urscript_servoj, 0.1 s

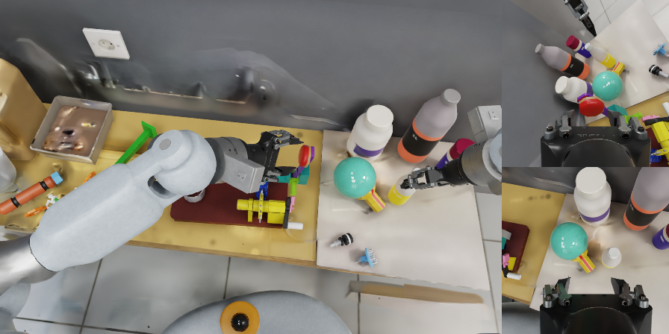R joints -61 -36 -2 117 131 -37 5, 351 -434 219, 27 10 -96, -8 -99 -13, 66. L joints 0 -63 38 -108 2 24 51, 449 -185 282, 23 -74 -64, -62 39 -68, 55. Camera 84 -4 991, 45 -10 -89, -23 -97 0
servoj([-1.0688, -0.6234, -0.0364, 2.0375, 2.2824, -0.6421, 0.0958]) # right
rq_move(89) # right
servoj([0.0004, -1.1042, 0.6603, -1.8821, 0.0281, 0.4195, 0.8920]) # left
rq_move(117) # left

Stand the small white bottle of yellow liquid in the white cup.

servoj([-1.1939, -0.6047, 0.0059, 1.9977, 2.1562, -0.5629, 0.0700]) # right
rq_move(87) # right
rq_move(116) # left
